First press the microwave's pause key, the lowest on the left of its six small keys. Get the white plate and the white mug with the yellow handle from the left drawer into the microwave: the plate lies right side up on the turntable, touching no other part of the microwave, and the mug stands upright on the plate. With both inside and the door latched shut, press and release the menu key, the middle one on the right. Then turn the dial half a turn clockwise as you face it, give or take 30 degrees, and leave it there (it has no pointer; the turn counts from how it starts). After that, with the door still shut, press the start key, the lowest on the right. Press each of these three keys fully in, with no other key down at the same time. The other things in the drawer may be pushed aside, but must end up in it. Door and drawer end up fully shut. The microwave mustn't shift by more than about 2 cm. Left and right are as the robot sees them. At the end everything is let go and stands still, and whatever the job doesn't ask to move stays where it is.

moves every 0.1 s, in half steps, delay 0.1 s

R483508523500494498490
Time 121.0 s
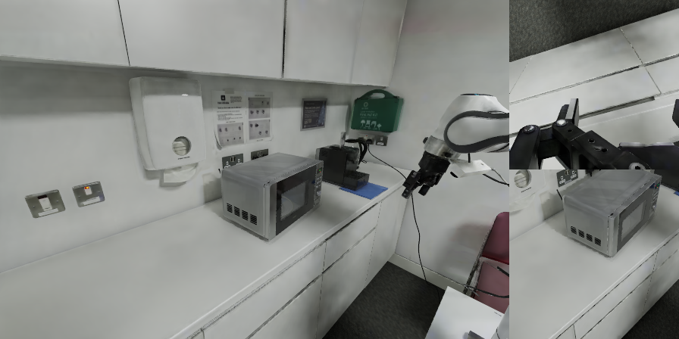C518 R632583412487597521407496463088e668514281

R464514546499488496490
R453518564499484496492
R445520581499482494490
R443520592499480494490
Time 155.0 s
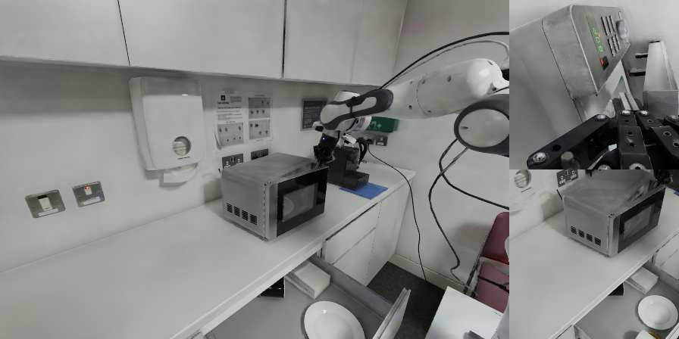C518 R569575475480595523544530416000e622506346

R555498399489504508500
R553498393489504510500
R548498392489504510500
R544498388489504510500
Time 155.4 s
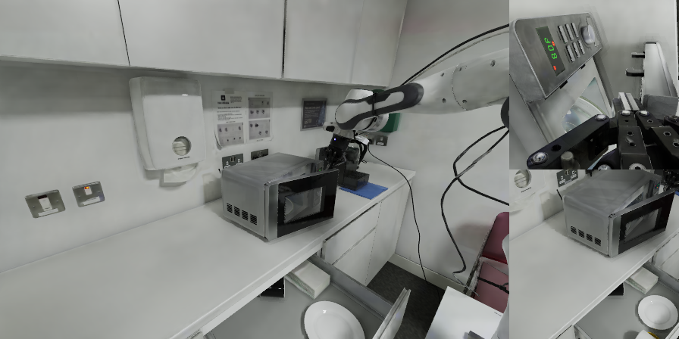C518 R577575465480596520543527414000e633502341

R540498387489506510500
R536498387489506510500
R531498384489506508500
R533498384489504508500
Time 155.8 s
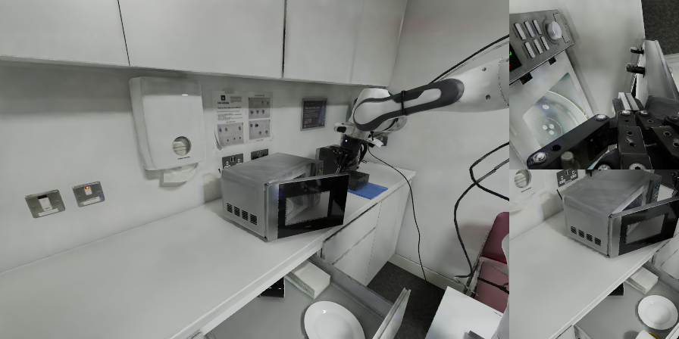C518 R582575452479596517542525412000e649500334

R533498384489504506500
R533498382488506504500
R530496380488506502500
R528496380488506502500
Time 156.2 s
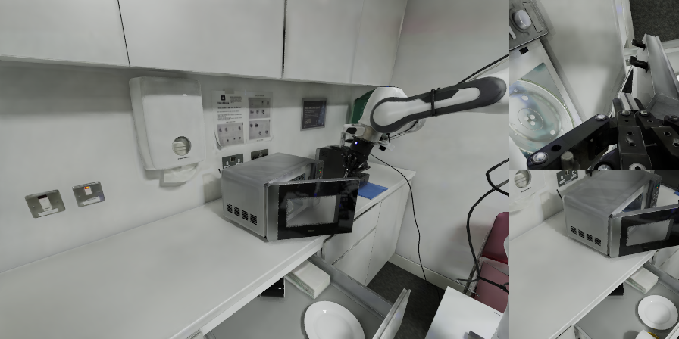C518 R585575438477596514541523411000e662501326

R525498381488506502500
R521500382488508502500
R519500386488508502500
R515500384488508500500
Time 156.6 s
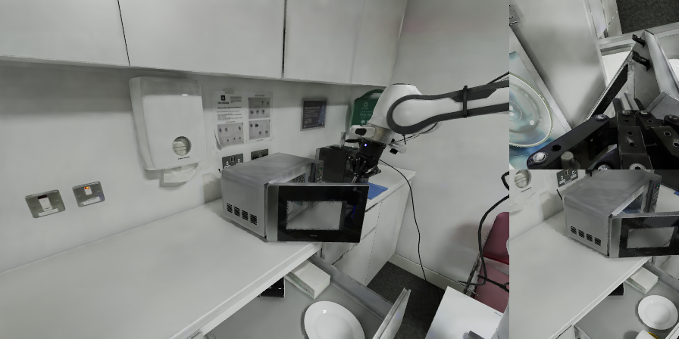C518 R586574423476597510540519410000e672504319

R511500387488508500500
R508500390488508500500
R502502391488508500500e540528445
R498502391488508500500e537528448
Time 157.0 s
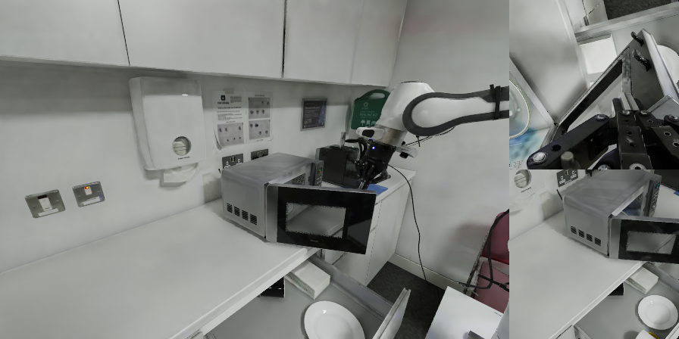C518 R585574408476597507538516409000e679508312

R494502392486508500500
R486500391486508502500
R480500392484508502500
R476500394484508502500
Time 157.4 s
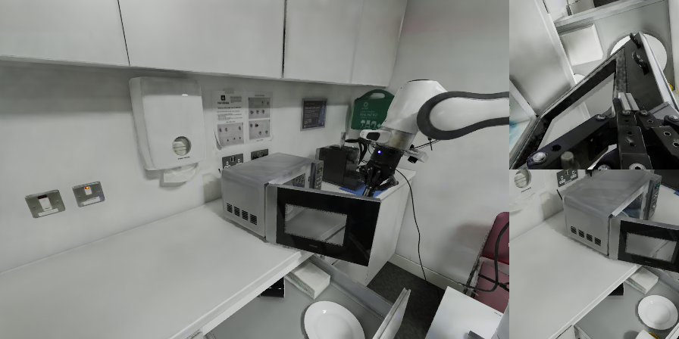C518 R581574392476597504537513408000e684511307

R470500395484508502500
R464498396484506500500
R460498399484506500500
R455498400484506500500
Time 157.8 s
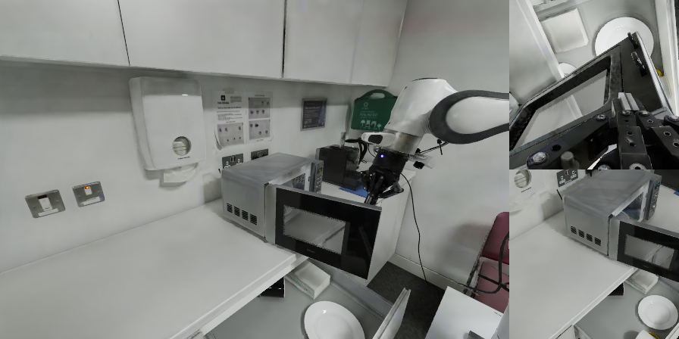C518 R576574381475597502536511407000e686513304

R449498403484506500500
R452498410484506500500
R451498418484506500500
R452498426486506500500
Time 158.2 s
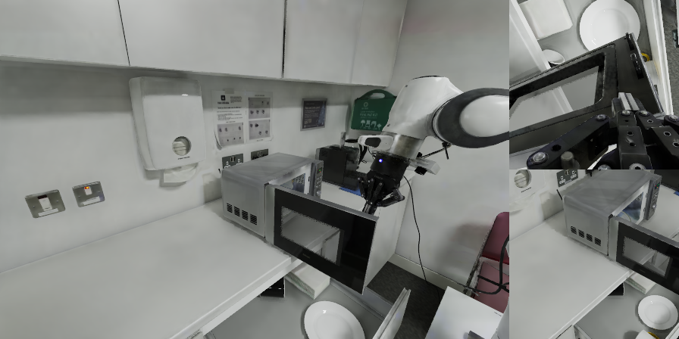C518 R569574368475597499535508407000e686513305

R492496461488506500500
R529496492490506500500
R553512516482512501514
R569528528476518500507
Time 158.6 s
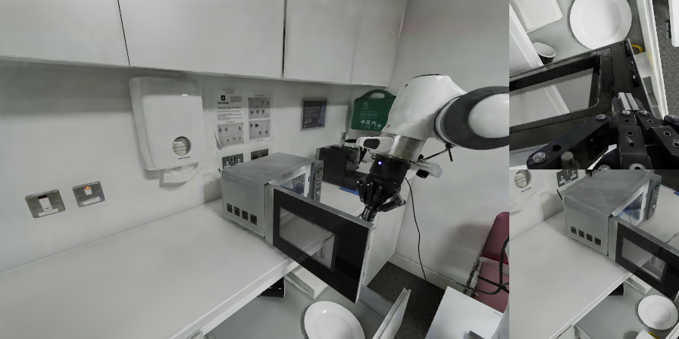C518 R566574364475597497534505406002e686513305

R563552531471522498512
R553570526467524497500
R536584521467526497517
R521592519467528497510
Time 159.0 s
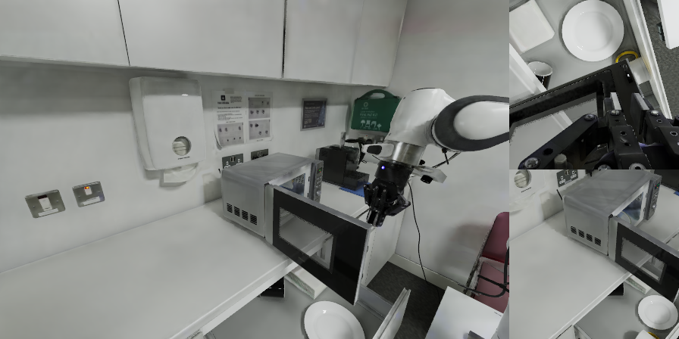C518 R575582369475596489523495403017e687514305

R507592521469530497508
R499594522471534496510
R495596523471536496510
R495594523473536496507
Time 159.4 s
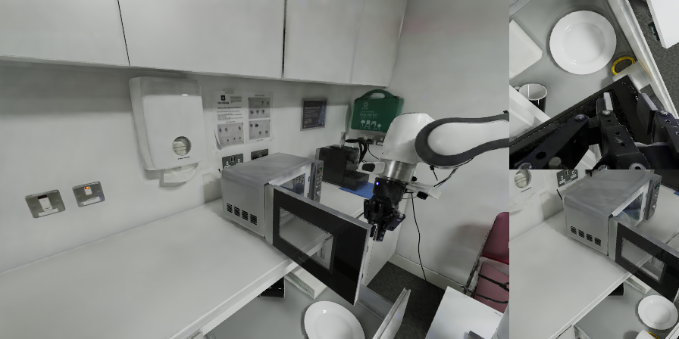C518 R578595371475595480511482402033e683511307

R494596525473536496509
R494596525473536496509
R492596526475536496508
R491596524477538495509
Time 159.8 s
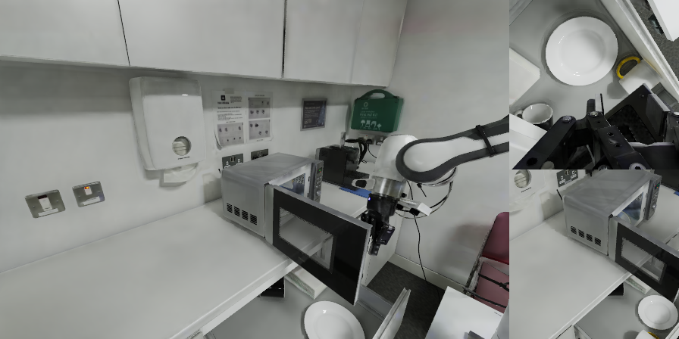C518 R577609374473593474496472404046e675506313

R489598524477538495509
R487598522479538495509
R485600522481538493500
R487602522481538493500
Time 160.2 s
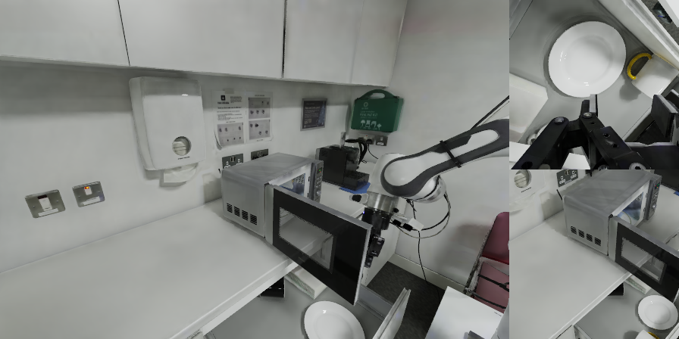C518 R577625377470590470478463410055e662502321

R487602522483536493500
R489604524484538490500
R490606526488538488500
R490602528490538487500
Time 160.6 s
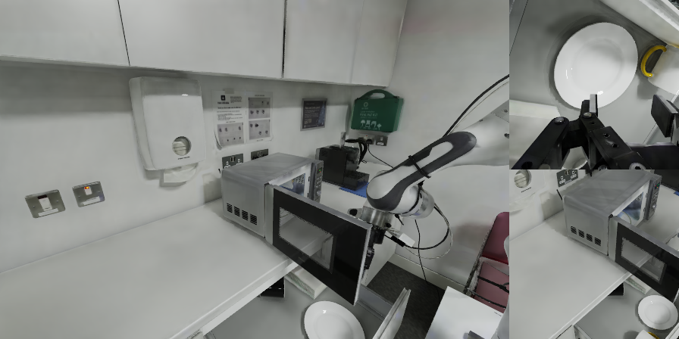C518 R575639378467589469461457419055e649500330

R490600530492538485500
R489600534493538483500
R489602532495536483500
R486600530497530482500
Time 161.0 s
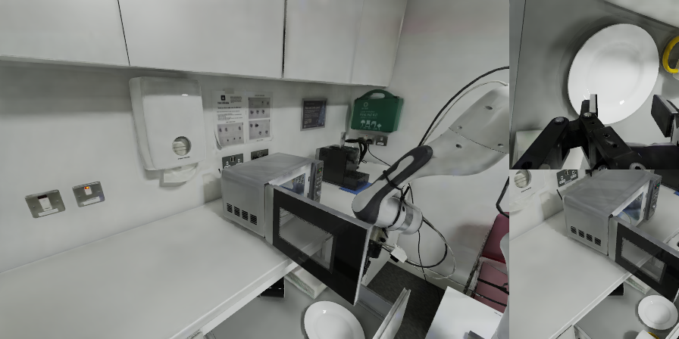C518 R575650379467590470446457428055e634501335

R486592526498526484500
R485580524500520486500
R485560524501516492500
R485548522501510496500
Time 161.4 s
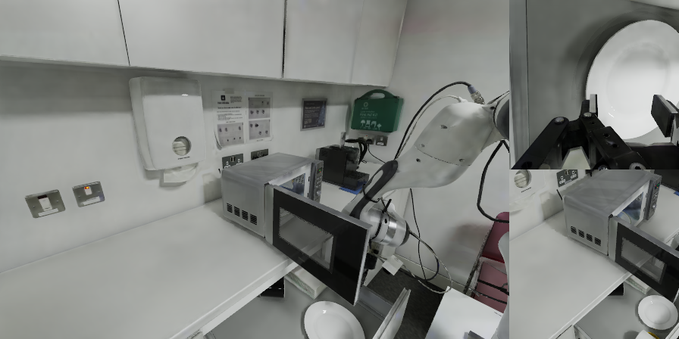C518 R575662379471592472435460436055e618505339

R483540519502508500500
R482534517502506502500
R484530515
R486528516
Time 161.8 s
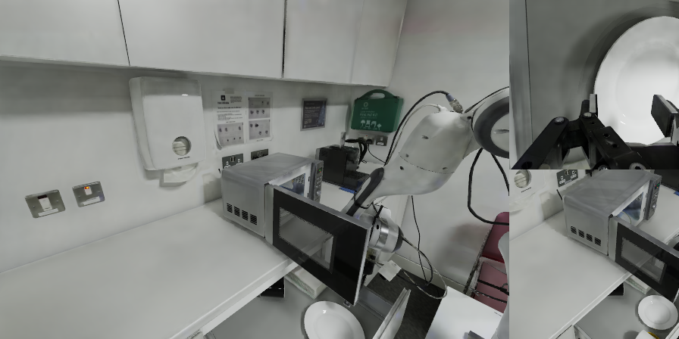C518 R574668380473592473433462437055e610508341

R486528516
R486526516
R486524516
R488518516
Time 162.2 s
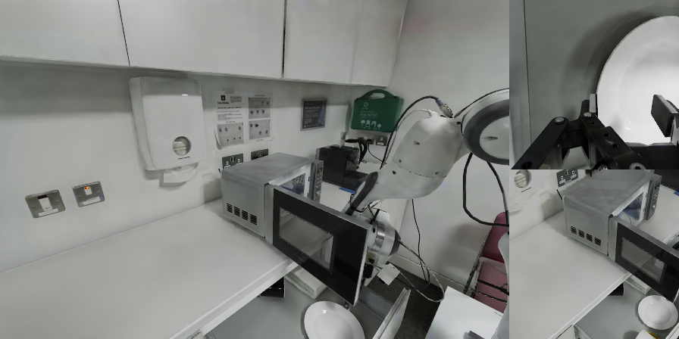C518 R574670379473592473433462437055e607510341

R489514518500506502500
R489508518500506502500
R489506518501506504500
R488504516501506504500
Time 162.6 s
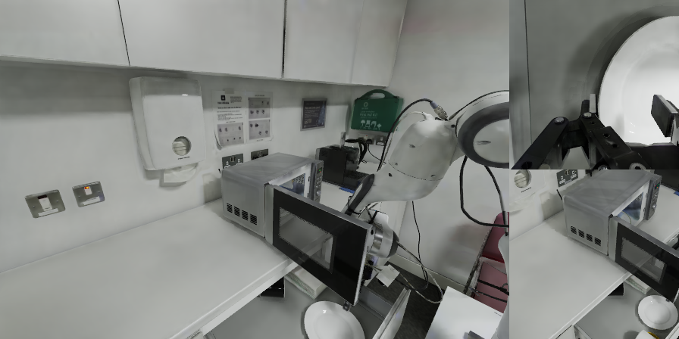C518 R574672379474593473433462436055e605511342

R488504516501506504500
R490504514
R493504509
R497504505
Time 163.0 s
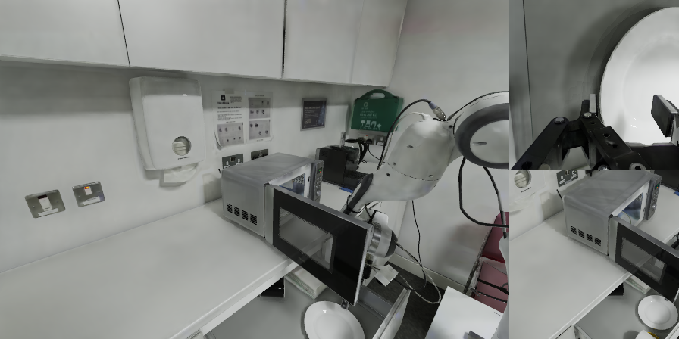C518 R573672381472592474432462438055e605512342

hold
hold
R497498496
R497498496
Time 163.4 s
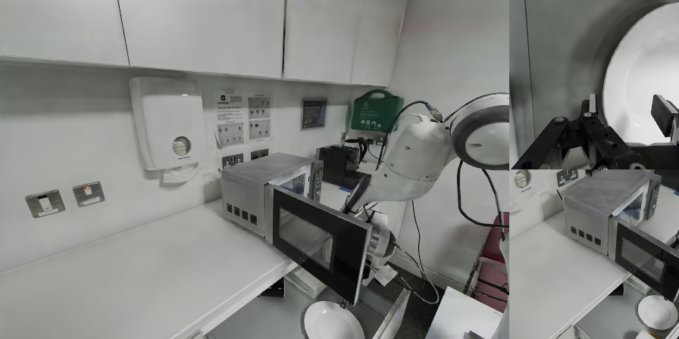C518 R572673382472592475431462438055e604512343

R497496496
R499496496
R500496498
R500496498
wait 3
R500508498
R498520498
R497532496
R497542496
R495542493496500503500
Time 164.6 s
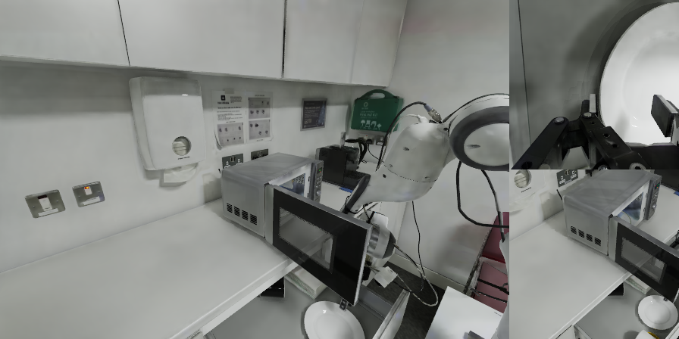C518 R572674381470592474432461438055e603513343

R489538492491500505500
R489528492486500512490
R489520496482500517490
R492514499479500521485
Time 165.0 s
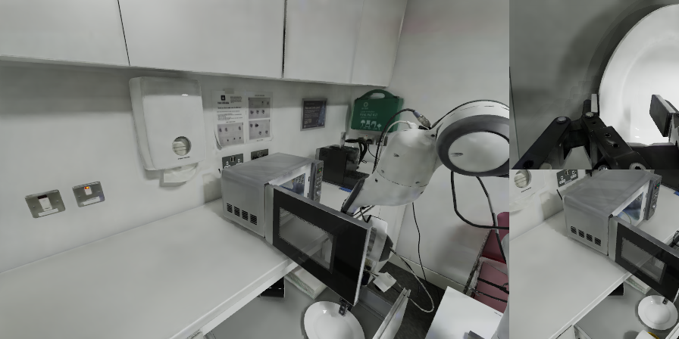C518 R570677378465588469434453441045e600516347

R494512501479500523493
R496512503477500524487
R498514502479500523492
R500516500484498515494
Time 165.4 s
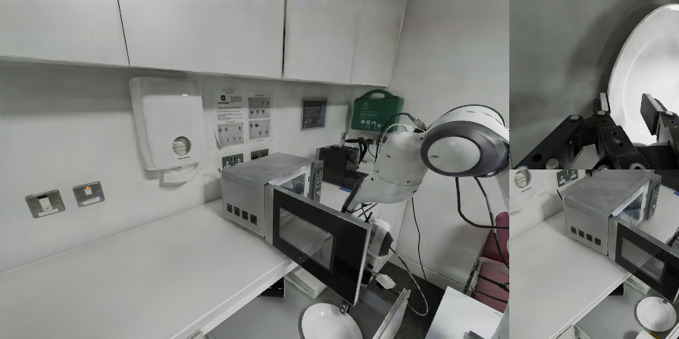C518 R569677379455580461441440446033e600519352

R500516500491498507500
R500516498
R499514494
R494514487
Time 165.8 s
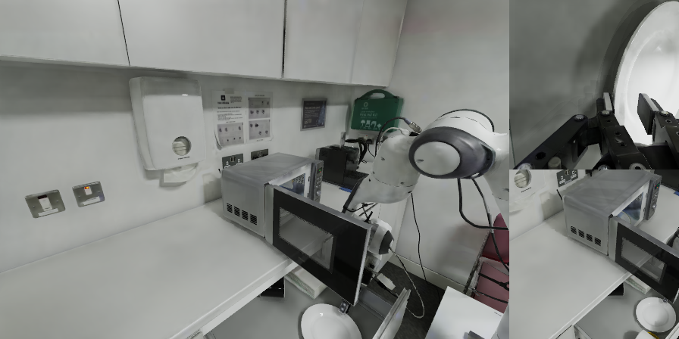C518 R569677379450575457444434449030e600521357

R489514481
R492514485
R490514485
R490512485
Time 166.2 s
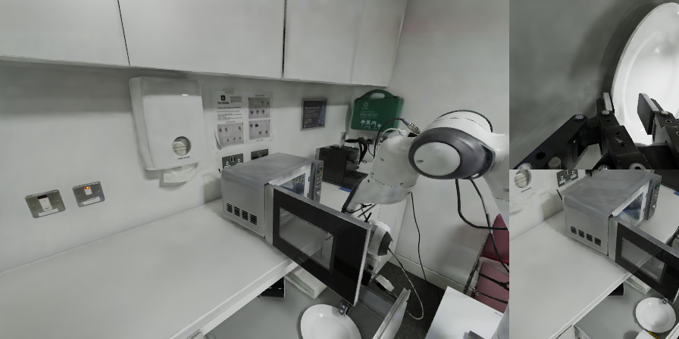C518 R568678378450575456445433449030e599521357

R488512486
R487512484
R487512484
R487512484
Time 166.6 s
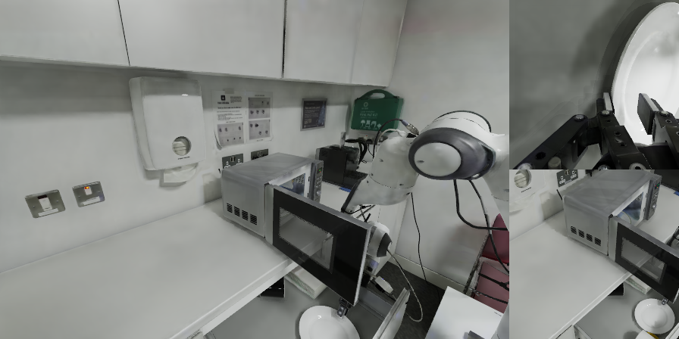C518 R566678376449574456446433450030e599522356

R492512487501500494500
R497512490501500494500
R499512494501500494500
R501512496503502493500
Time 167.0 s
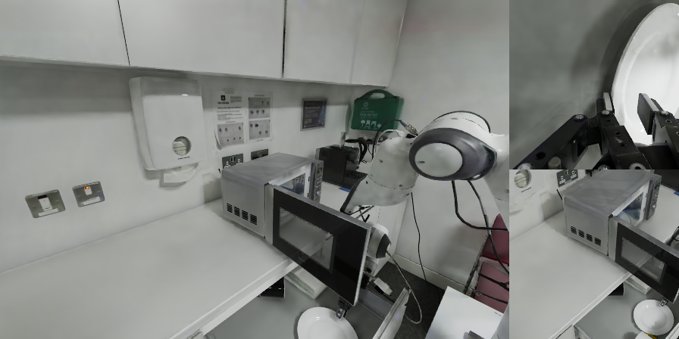C518 R564678375449574455446432450030e598522356

R501512496503502493500
R501512496503500493500
R503512493501500494500
R503510495501500494500
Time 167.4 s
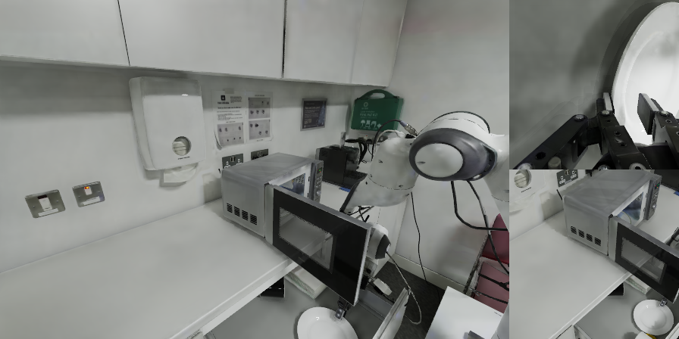C518 R564678375450574456446433449030e598522356

R504506499
R504502501
R505500503
R505500503
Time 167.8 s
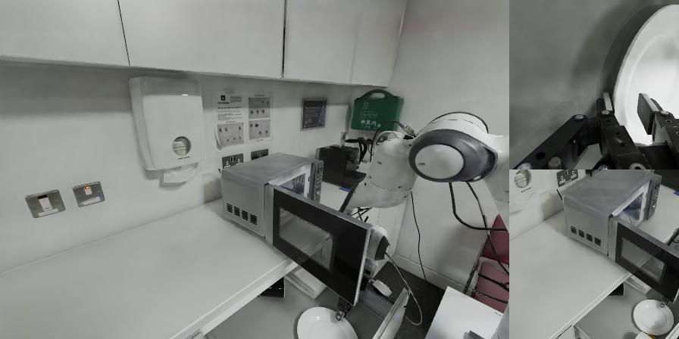C518 R564679374451575456445434449029e597522355

R505500503
R505500503
R505500503
R505500503
R504500501
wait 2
R504500499500500500471
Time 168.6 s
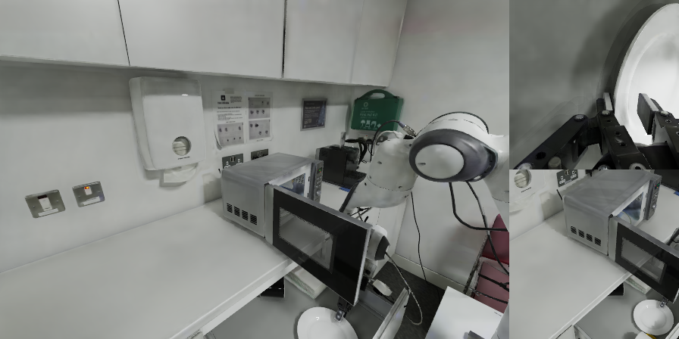C518 R564679374451575456444434449029e597522355

R504500499500500500471
R502500498498500500475
R497496494496500503485
R497496492496500503485
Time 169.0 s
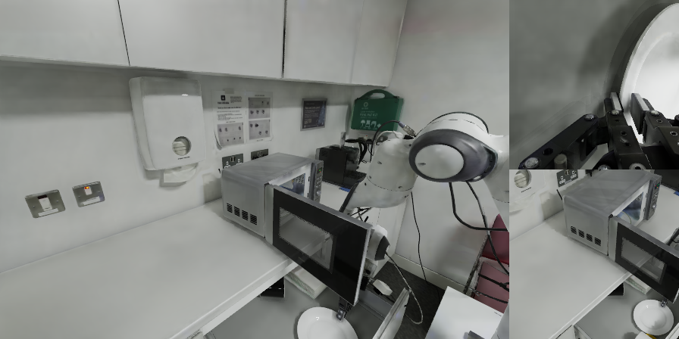C518 R565680375452576457443435449016e597522355

R497496494496500503485
R497496494
R497496494
R497496494
R497498496
R495482495497498505490
R495468493493498509490
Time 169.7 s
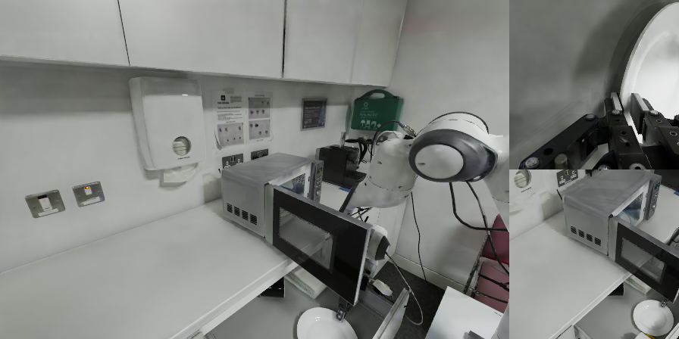C518 R564679374451575456444434450015e597522355

R498438498487498518490
R503410504480498525490
R513390516475500532488
R523380529471502537490
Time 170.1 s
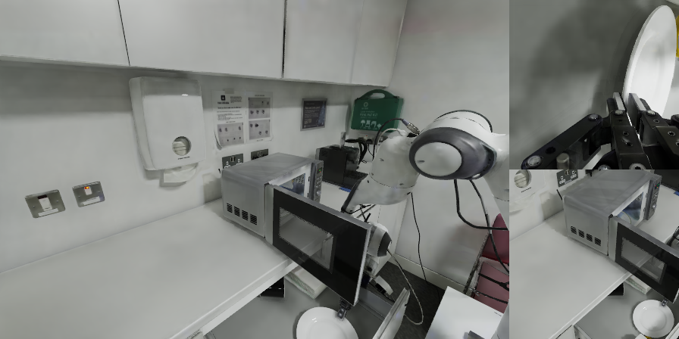C518 R564672373445565448451424456008e601521357

R525390535475504532493
R524406537478504530495
R508432527485500520495
R496454517492498515495
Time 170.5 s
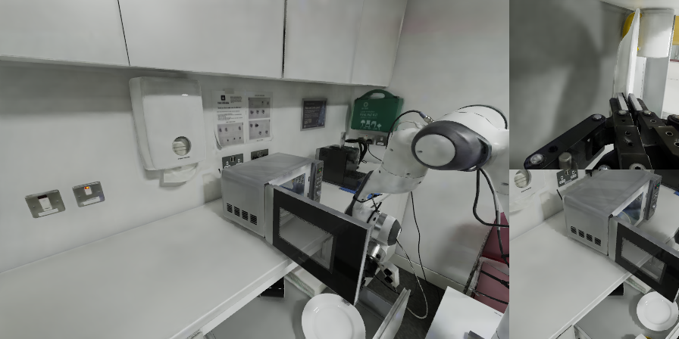C518 R569660376436551443460414467005e608519361

R489470510497496509495
R489478506499496506495
R491480505501496504495
R491482505
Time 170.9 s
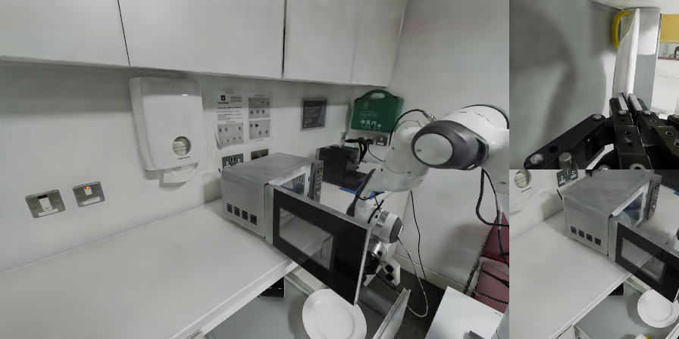C518 R569658377435548442463412469005e609519363

R491482507
R493486505
R494488503
R498492500
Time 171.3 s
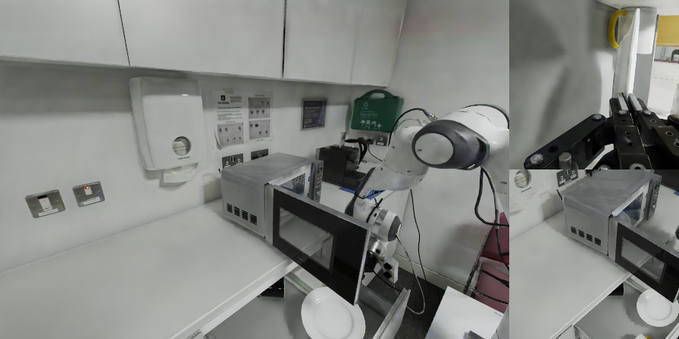C518 R568656378435547441465412468005e609519362

R500496498
hold
hold
hold
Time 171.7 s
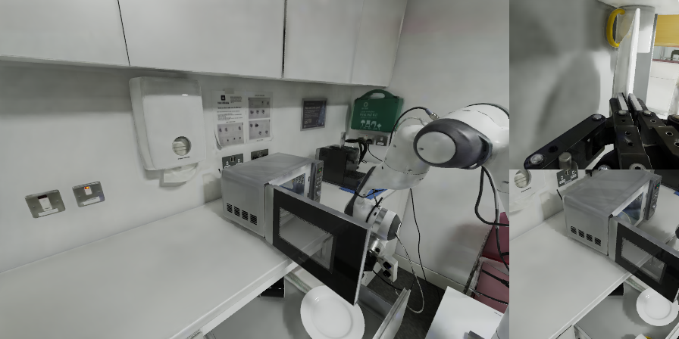C518 R568655378435547441465412468005e610518362

hold
hold
hold
hold
hold
